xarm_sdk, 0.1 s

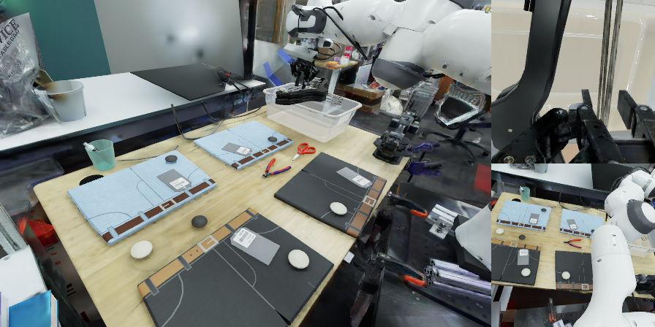R 680 -455 190, 7 -14 -99, 98 -16 9, 32. Camera 308 608 481, 42 -71 -56, -83 -55 7
arm.set_servo_cartesian([680.4, -454.6, 190.4, 174.7, 7.5, 80.1])
arm.set_gripper_position(311)

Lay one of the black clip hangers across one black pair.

arm.set_servo_cartesian([683.9, -460.6, 189.4, 174.3, 7.8, 81.5])
arm.set_gripper_position(308)
